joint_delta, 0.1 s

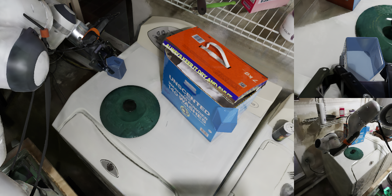R joints 12 27 27 -109 -59 101 -44, 553 185 69, 26 -69 -67, -93 -36 2, 60. Camera 195 -335 801, 39 36 -85, 68 -73 0

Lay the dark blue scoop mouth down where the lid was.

R534560484560471460525459
